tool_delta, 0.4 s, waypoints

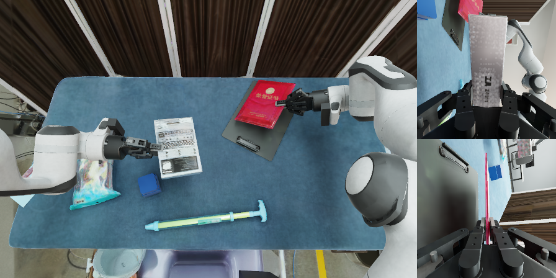R 279 726 441, -91 40 12, -37 -90 22, 6. L -148 660 235, 100 6 -4, 6 -100 0, 39. Camera 831, 1 92 38, 100 -1 0

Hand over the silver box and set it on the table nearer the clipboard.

R494498503499505498494 L515503513494497500461
